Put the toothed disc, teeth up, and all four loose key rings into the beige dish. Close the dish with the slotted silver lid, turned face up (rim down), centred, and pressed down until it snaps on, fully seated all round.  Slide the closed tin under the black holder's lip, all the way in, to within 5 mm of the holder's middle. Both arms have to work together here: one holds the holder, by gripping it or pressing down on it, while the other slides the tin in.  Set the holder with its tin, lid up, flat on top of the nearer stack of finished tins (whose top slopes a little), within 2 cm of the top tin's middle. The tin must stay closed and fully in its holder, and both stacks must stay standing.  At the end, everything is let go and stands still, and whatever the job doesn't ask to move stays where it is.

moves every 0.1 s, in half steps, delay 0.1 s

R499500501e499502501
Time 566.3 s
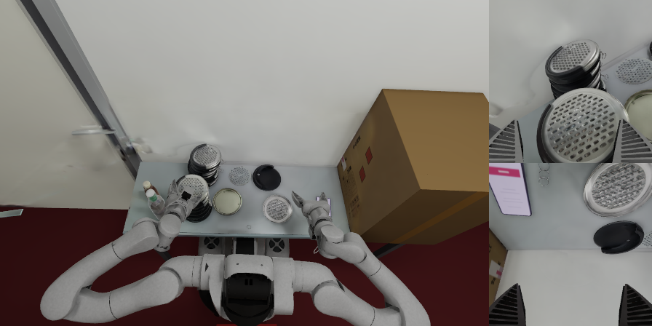C558 R575771378505562578400501506119e627749259 L447770387506562578586536465119e378709269

R494502503500500503500e500504506
R489504506499498504500e499510510
R483506509497496509500e499514518
R478506512496496510500e499518524
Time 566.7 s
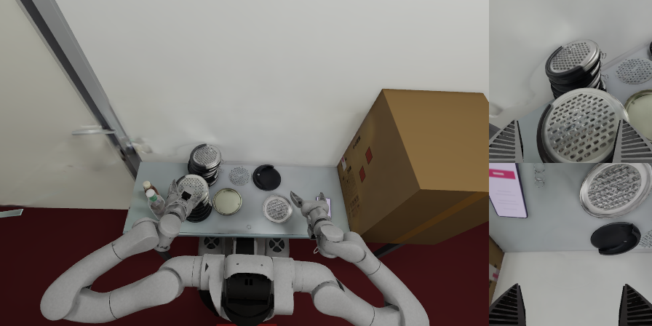C558 R573773378503563578400498505119e627751261 L447770387506562578586536465119e378709269

R471508514496494510500e498520531
R467506518497492511500e498522537
R460508520496492513500e497524541
R454508520495490514500e497524550
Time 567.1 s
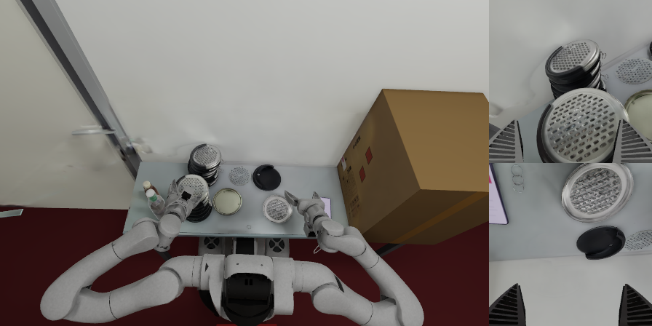C558 R566776380494566575400490500119e627755267 L447770387506562578586536465119e378709269

R451504523493488513500e497522558
R448504523493486513500e499518562
R447502524493486513500e498516564
R441504521492484512500e496512568
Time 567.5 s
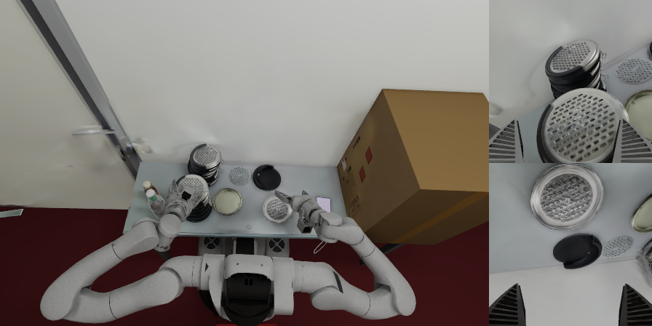C558 R555779382480570569402480492119e626759277 L447770387506562578586536465119e378709269

R441502521492484509500e496506574
R445500520490482507500e498500575
R450498518489482506500e498496575
R454498517490484505500e498490575
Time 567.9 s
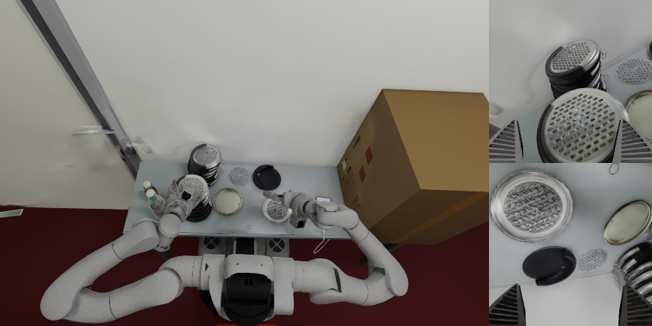C558 R542783384466574558406471483119e625761290 L447770387506562578586536465119e378709269

R459498517490484502500e499484571
R465500514489484500500e499476571
R476496516489486497500e501470569
R483498515489486497500e502464565
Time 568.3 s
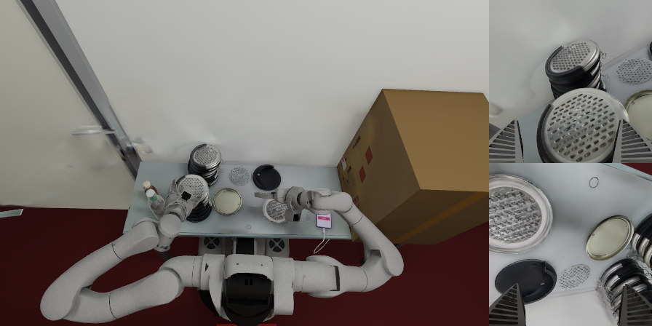C558 R532786383458579544409466475119e624758304 L447770387506562578586536465119e378709269

R492494517489488495500e503458558
R499496513487490493500e503454555
R510490521490494493500e506450549
R519490521490496493500e505450541
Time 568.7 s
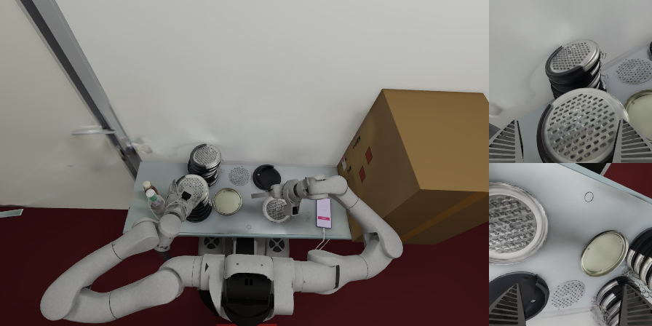C558 R530789383457585530411466471119e624751315 L447770387506562578586536465119e378709269

R523488519488498492500e507448537
R530486520488500492500e507444534
R537480524491502492500e509444525
R542478523491504495500e509446517
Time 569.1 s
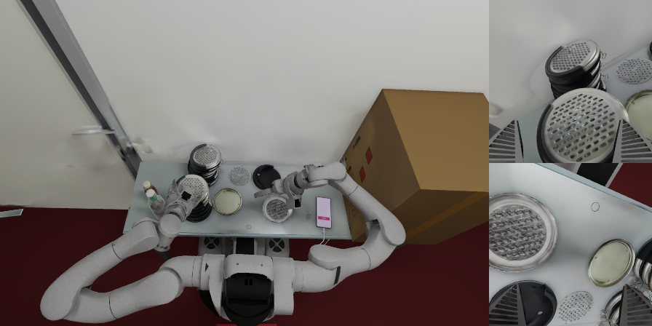C558 R534790384461590519409467474119e625742322 L447770387506562578586536465119e378709269

R543476521491506495500e509448511
R544476520491508495500e509450508
R546472521494508495500e509452505
R546472521496510496500e508454500
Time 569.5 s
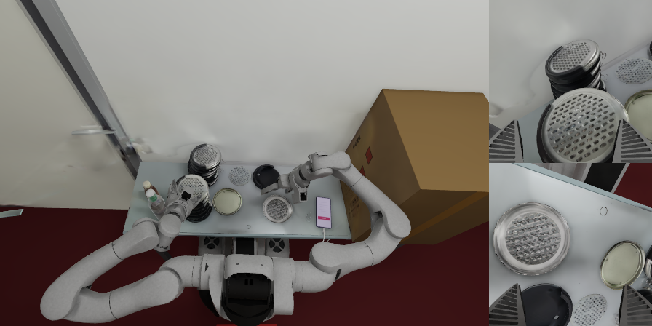C558 R542788386465593512407468480119e627732324 L447770387506562578586536465119e378709269

R543472519496510496500e507458498
R540472516496510499500e506462497
R537474516496508499500e507466496
R533476515497508500500e505470494
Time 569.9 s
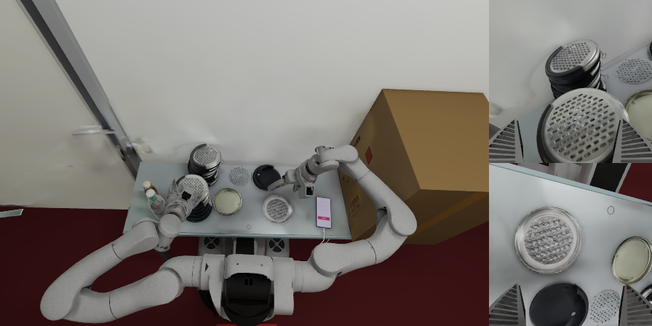C558 R550785387468594509406469488119e629725324 L447770387506562578586536465119e378709269

R529474513500508500500e505474494
R524478509499508501500e504480493
R519484507e504484496
R516486507500504500500e501486499
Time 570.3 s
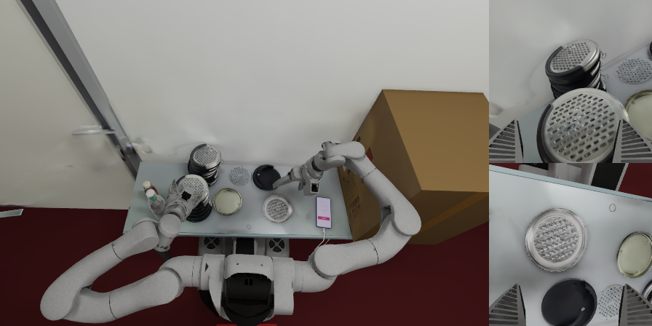C558 R555782389469595508405469493119e629721323 L447770387506562578586536465119e378709269

R507488504e500492500
R503492503e500496500
R503498503
hold
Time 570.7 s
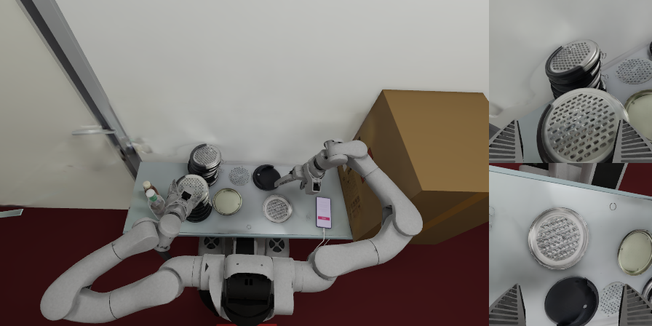C558 R557781389469595509405469495119e630720322 L447770387506562578586536465119e378709269

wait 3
R496500502e497498506
R485506508497498500500e492498517
R467512518496496502500e483496536
R447518527496494504500e475496550
R436526533494492503500e464494562
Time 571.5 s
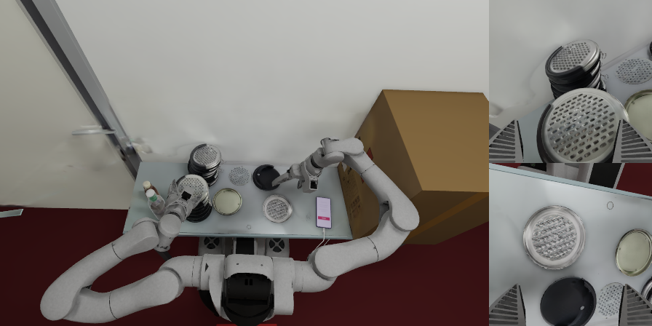C558 R553783391468594506405468494119e627719327 L447770387506562578586536465119e378709269

R425534536493490502500e453490574
R416540539493488502500e441488579
R412546538494486497500e429486581
R413552539496486493500e419484580
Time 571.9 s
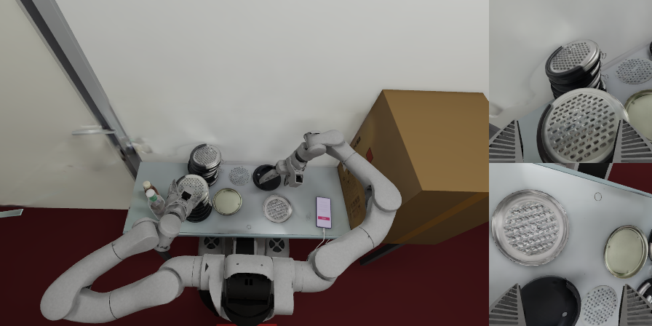C558 R538791398466594499406466490119e618717340 L447770387506562578586536465119e378709269

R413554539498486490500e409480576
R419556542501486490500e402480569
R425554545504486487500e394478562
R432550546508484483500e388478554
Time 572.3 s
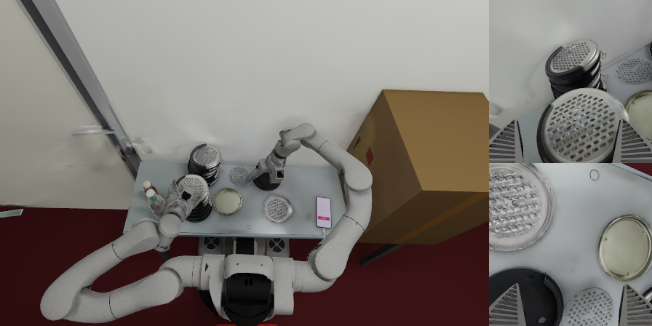C558 R524803406473596495405472483119e600714354 L447770387506562578586536465119e378709269

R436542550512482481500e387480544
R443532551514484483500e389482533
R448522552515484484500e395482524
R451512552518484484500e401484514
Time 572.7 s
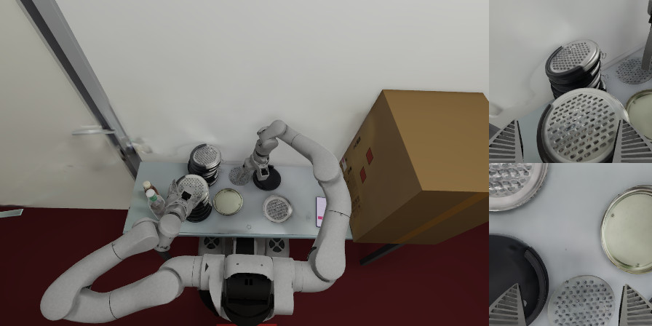C558 R514812416485599500405485473119e580711362 L447770387506562578586536465119e378709269

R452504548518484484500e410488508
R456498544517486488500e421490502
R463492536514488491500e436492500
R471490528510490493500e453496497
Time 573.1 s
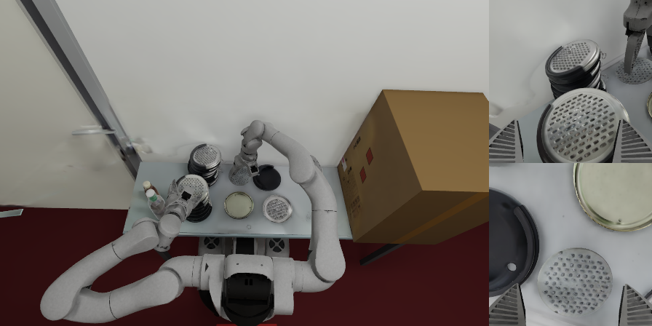C558 R506813426494599510407498463119e564708364 L447770387506562578586536465119e378709269

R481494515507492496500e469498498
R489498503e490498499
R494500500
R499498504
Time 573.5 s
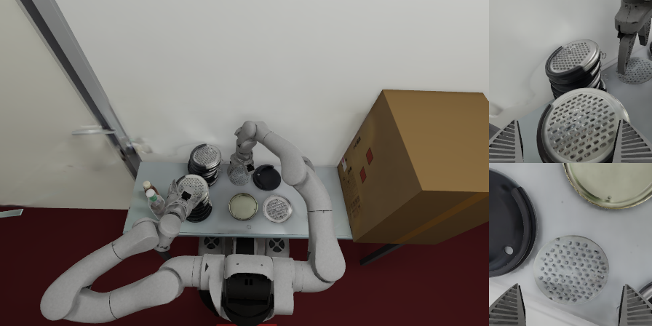C558 R504813428496599513409502459119e559708364 L447770387506562578586536465119e378709269

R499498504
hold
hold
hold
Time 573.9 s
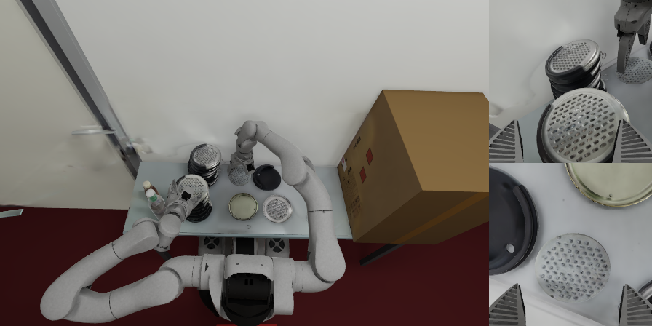C558 R504812429496599514409502459119e559708364 L447770387506562578586536465119e378709269

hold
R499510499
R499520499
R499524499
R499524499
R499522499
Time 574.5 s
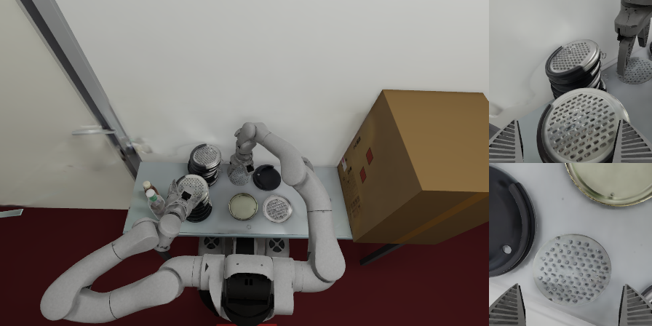C558 R503815429496599514409502459119e558709364 L447770387506562578586536465119e378709269

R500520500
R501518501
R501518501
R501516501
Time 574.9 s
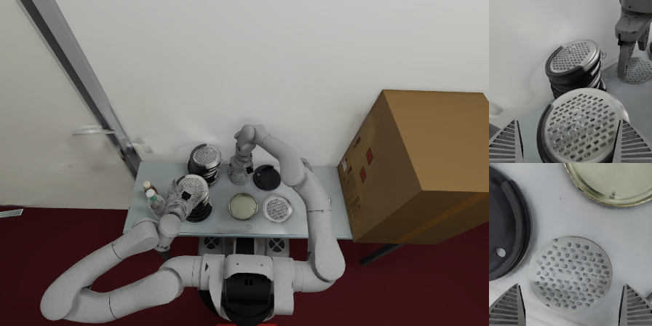C558 R503818429496599514409502459119e558711364 L447770387506562578586536465119e378709269

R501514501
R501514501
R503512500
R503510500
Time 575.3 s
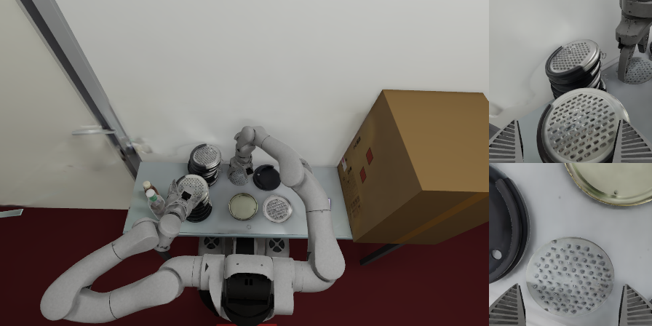C558 R503820429496599514409502459119e558712364 L447770387506562578586536465119e378709269

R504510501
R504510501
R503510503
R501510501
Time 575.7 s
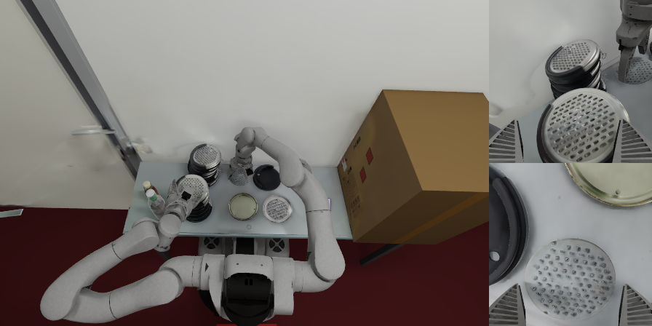C558 R503822429496599514409502459119e558713364 L447770387506562578586536465119e378709269

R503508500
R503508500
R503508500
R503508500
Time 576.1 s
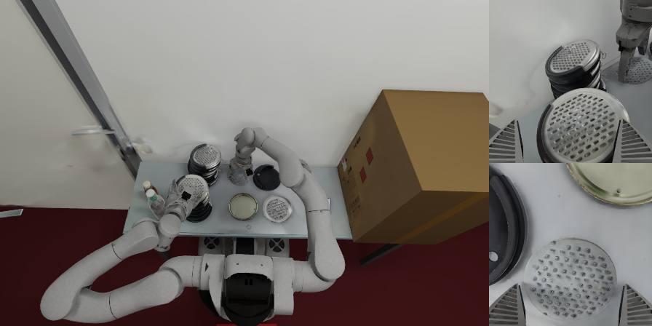C558 R503822429496599514409502459119e558714364 L447770387506562578586536465119e378709269

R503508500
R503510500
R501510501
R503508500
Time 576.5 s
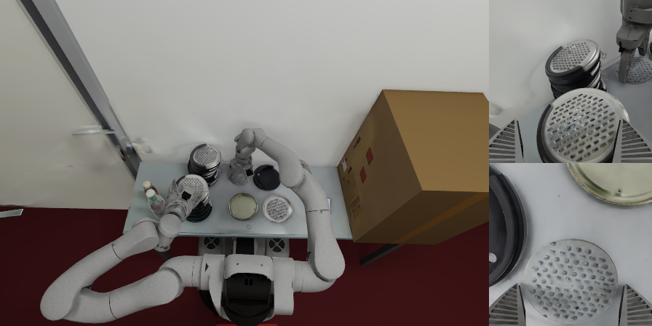C558 R503824429496599514409502459119e558714364 L447770387506562578586536465119e378709269

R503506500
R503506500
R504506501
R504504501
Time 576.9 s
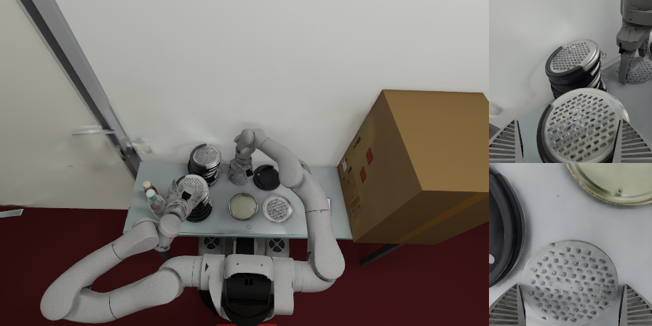C558 R503824429496599514409502459119e558715364 L447770387506562578586536465119e378709269

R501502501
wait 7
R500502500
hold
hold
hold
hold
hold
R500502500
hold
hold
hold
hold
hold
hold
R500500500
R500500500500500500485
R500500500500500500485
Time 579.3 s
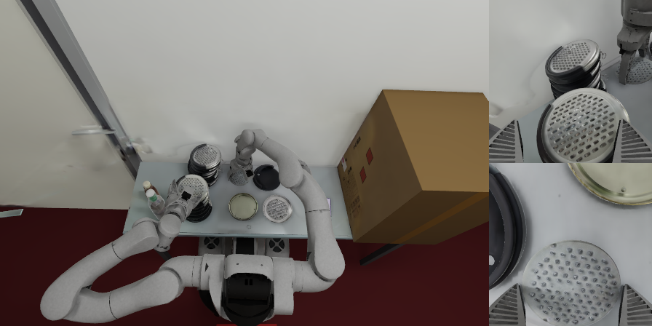C558 R503825429496599514409502459117e558715364 L447770387506562578586536465119e378709269

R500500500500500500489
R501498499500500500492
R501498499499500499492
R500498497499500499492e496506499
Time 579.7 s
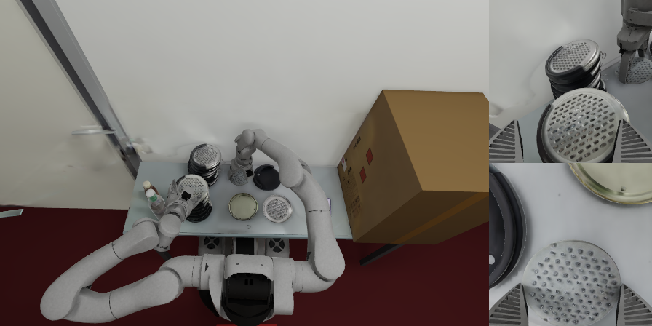C558 R503825429496599514409502459113e558715364 L447770387506562578586536465119e378709269

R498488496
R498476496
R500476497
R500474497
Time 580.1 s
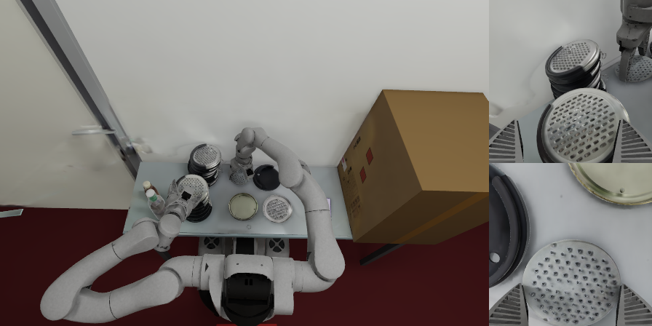C558 R504823429497599514409502459113e557714364 L447770387506562578586536465119e378709269

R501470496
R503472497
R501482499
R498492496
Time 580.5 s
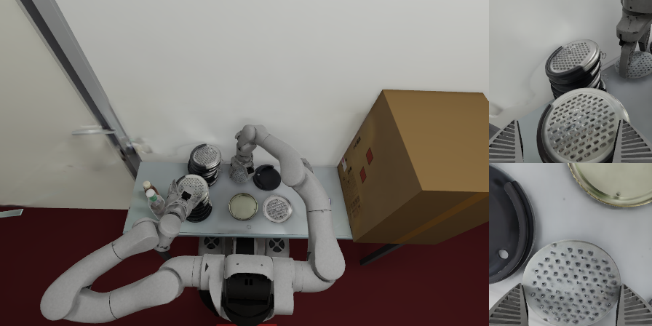C558 R504819429497599514409503459113e558712364 L447770387506562578586536465119e378709269

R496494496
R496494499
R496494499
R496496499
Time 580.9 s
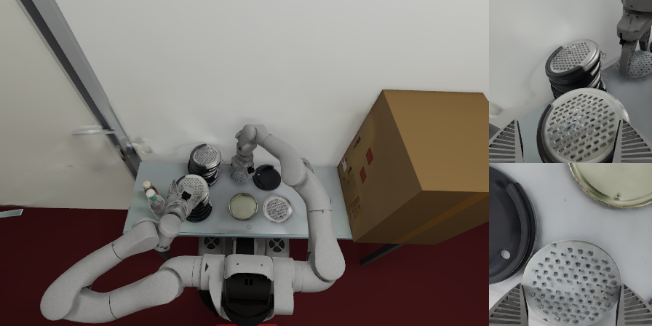C558 R504818429497599514409502459113e559711364 L447770387506562578586536465119e378709269

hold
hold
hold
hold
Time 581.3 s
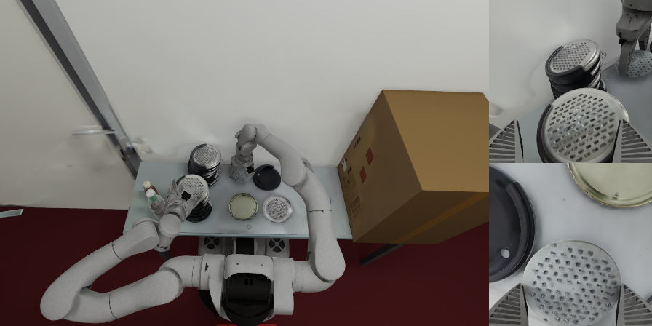C558 R504818429496599514409502459113e559711364 L447770387506562578586536465119e378709269

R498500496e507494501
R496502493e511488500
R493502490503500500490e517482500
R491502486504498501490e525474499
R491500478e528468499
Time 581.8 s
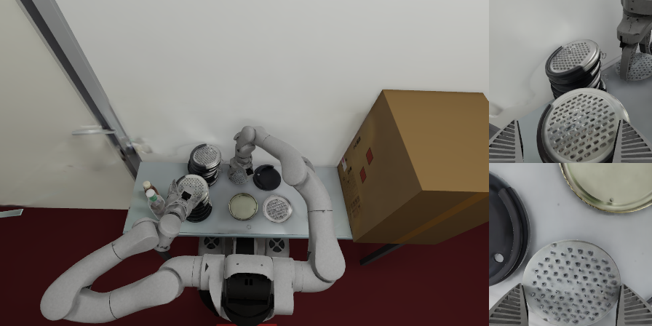C558 R503818426496599514409502458112e560709364 L447770387506562578586536465119e378709269

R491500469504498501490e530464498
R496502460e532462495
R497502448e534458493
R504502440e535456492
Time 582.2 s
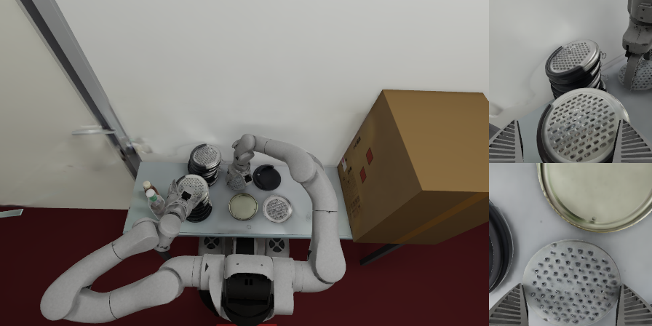C558 R500819418495599515410502457112e566702363 L447770387506562578586536465119e378709269

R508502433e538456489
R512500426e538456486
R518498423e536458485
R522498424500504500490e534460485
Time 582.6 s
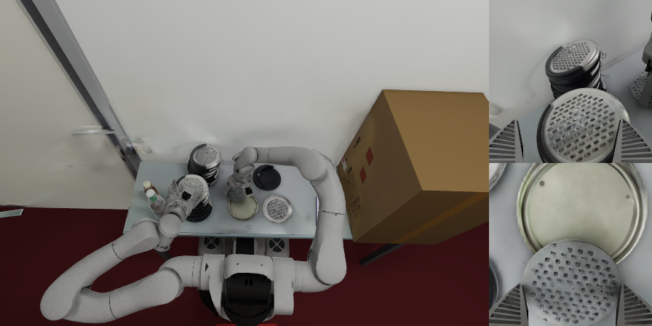C558 R500820402495599515410502456112e572694361 L447770387506562578586536465119e378709269

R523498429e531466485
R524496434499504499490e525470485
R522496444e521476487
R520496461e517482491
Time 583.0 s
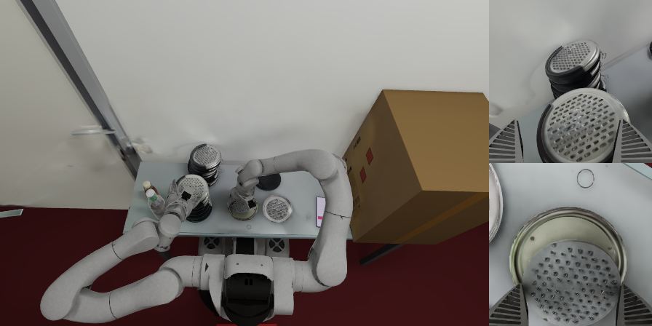C558 R504820387495599514409502458112e578688359 L447770387506562578586536465119e378709269

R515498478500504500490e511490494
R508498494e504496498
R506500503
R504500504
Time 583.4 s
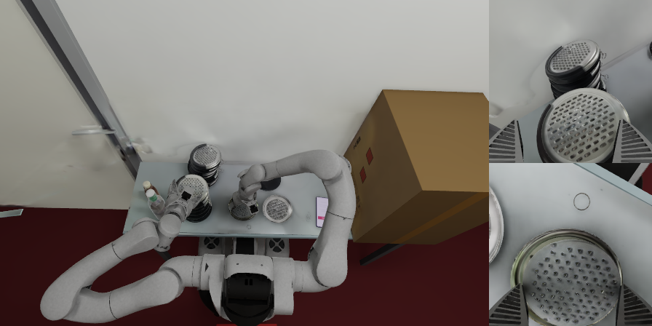C558 R506820383495599514409502459112e580686358 L447770387506562578586536465119e378709269

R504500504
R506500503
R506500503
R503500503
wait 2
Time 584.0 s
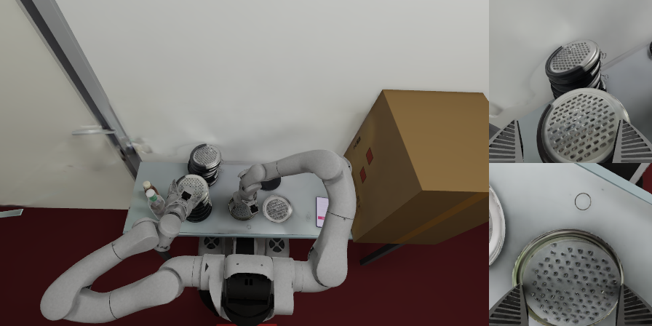C558 R506819383496599514409502459112e580686357 L447770387506562578586536465119e378709269

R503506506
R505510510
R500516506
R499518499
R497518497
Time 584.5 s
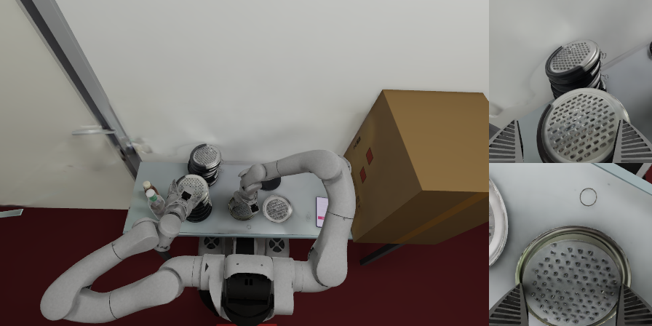C558 R507821384496599514408502460112e580687358 L447770387506562578586536465119e378709269

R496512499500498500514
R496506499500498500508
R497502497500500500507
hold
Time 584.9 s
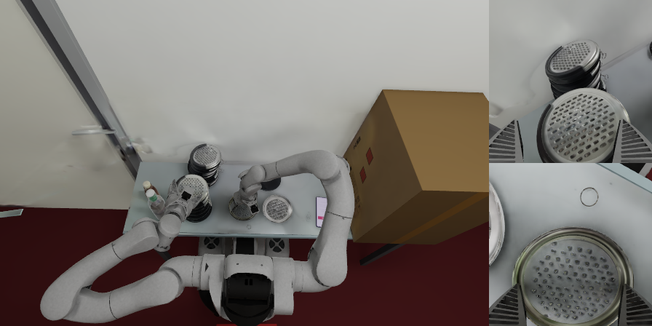C558 R507823384496599514408502460118e579688358 L447770387506562578586536465119e378709269

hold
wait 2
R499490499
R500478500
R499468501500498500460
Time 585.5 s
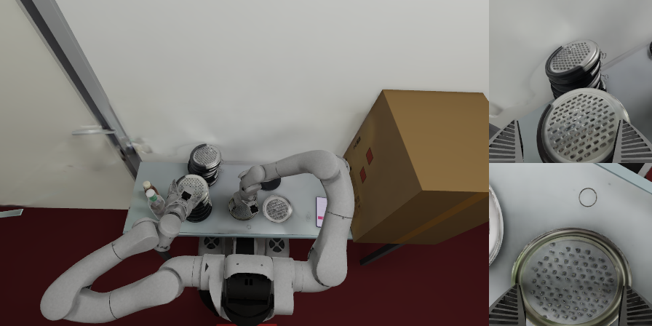C558 R507822384496599514408502460119e579687358 L447770387506562578586536465119e378709269

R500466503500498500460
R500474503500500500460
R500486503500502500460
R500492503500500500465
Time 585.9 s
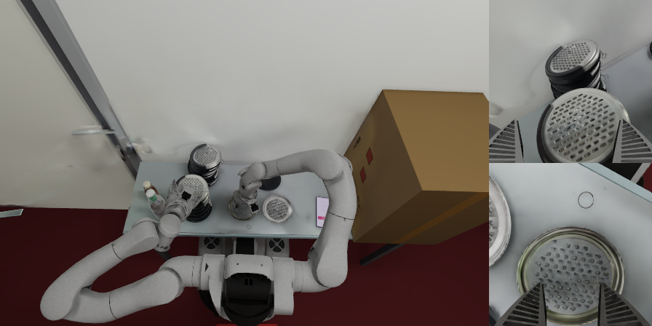C558 R507818384496599514409502459056e580685357 L447770387506562578586536465119e378709269

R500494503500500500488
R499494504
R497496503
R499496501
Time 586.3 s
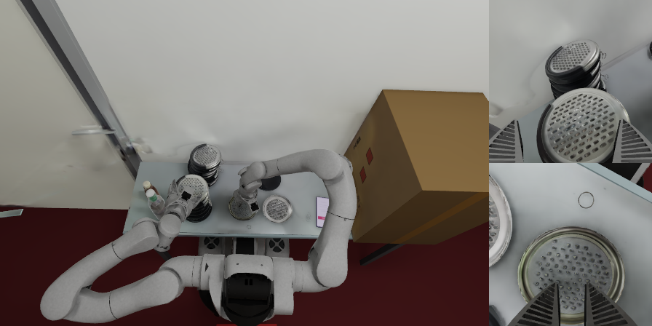C558 R507817384496599513409502459031e580685357 L447770387506562578586536465119e378709269

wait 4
R496500496499504501500e501498499
R485500481497512506500e501496499
R474500467493524510500e503494497
R472500454490534510500e501492496
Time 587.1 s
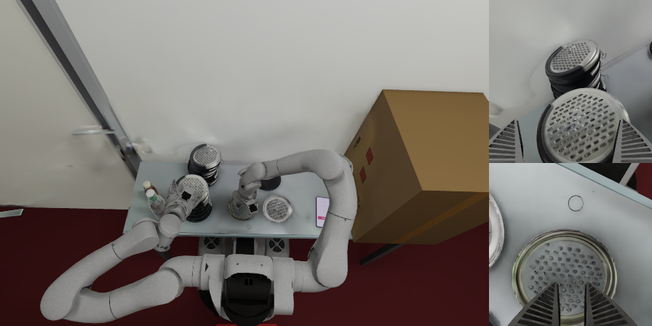C558 R505817381495599511406499465031e580684357 L447770387506562578586536465119e378709269

R477502448489544509500e501492496
R493504444489550506500e503490494
R514506447489554500500e504488493
R532510448489552495500e503488494
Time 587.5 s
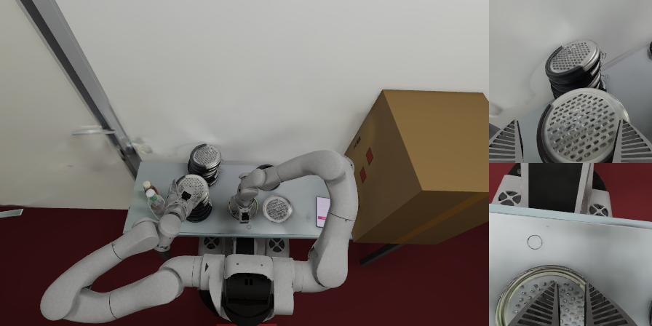C558 R501817369492600504400492498031e580682356 L447770387506562578586536465119e378709269

R550512450490548490500e503490494
R557510455493542487500e504492496
R553508465495532487500e503494497
R536504479497518492500e501496499
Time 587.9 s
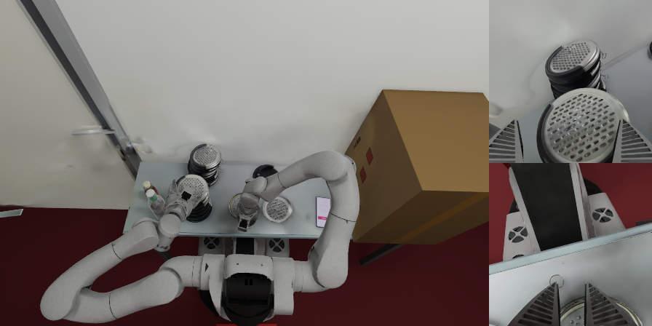C558 R510819359499600498405500530031e581681355 L447770387506562578586536465119e378709269

R517502494500508497500e501498499
R507502501
R503502503
hold
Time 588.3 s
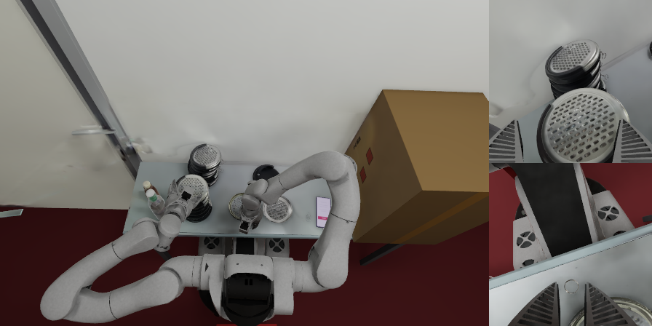C558 R513819357501600497407502536031e581680355 L447770387506562578586536465119e378709269

hold
hold
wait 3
R500504500500500500493
R500506500500500500493
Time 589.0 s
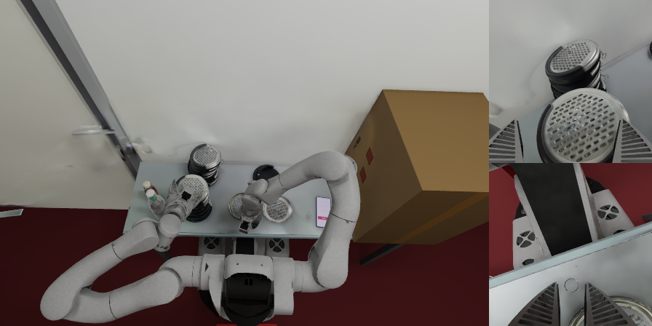C558 R513820357501600498407502536030e581680355 L447770387506562578586536465119e378709269

R499508499
R500508497
R500508497
R500508500
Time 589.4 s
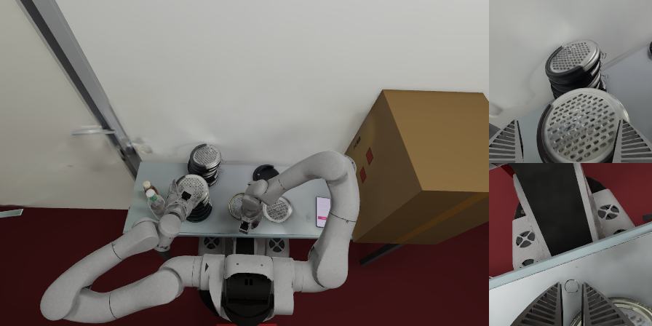C558 R513821357501600498407502536024e581681355 L447770387506562578586536465119e378709269

R499508499
R497508500
R499506501
R499506501
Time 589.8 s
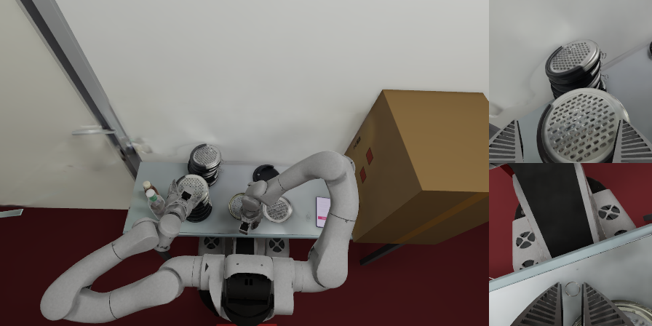C558 R513822357501600497407502536024e580681355 L447770387506562578586536465119e378709269

R499506501
R499506501
R499506501
R499506501
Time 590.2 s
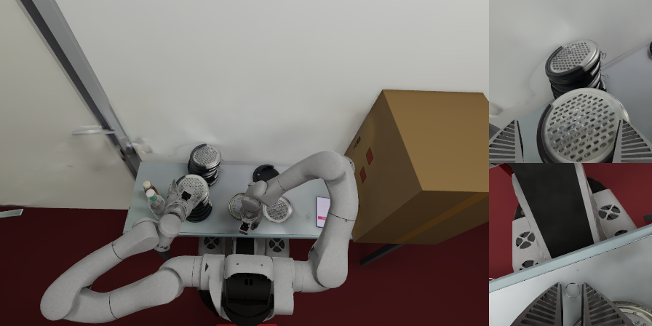C558 R513823357501600497407502536024e580682356 L447770387506562578586536465119e378709269

R499506501
R499506501
R500504503
R500504503
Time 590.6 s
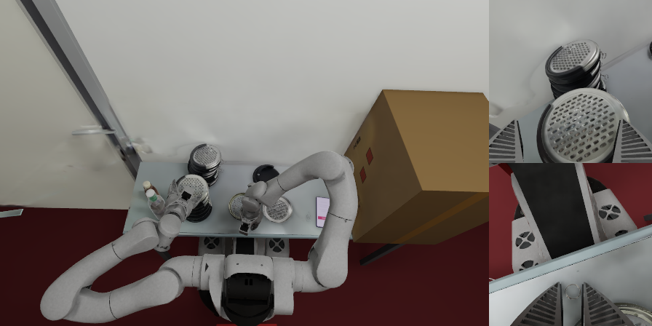C558 R513823357501600497407502536024e580682356 L447770387506562578586536465119e378709269

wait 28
R499502501500498500490
R499502501500498500490
R499500499500500500495
hold
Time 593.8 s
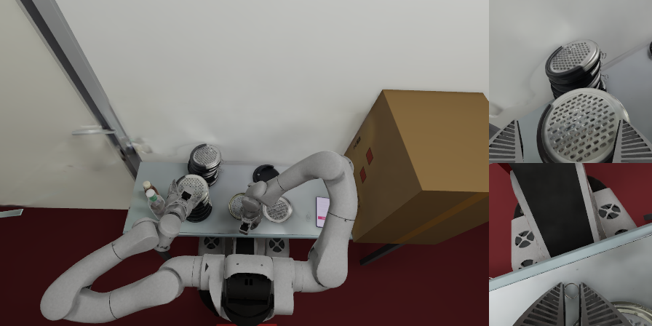C558 R513824357501600498407502536018e580683356 L447770387506562578586536465119e378709269

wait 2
R499488499500500500507
R499476499
R499468499
R499470499
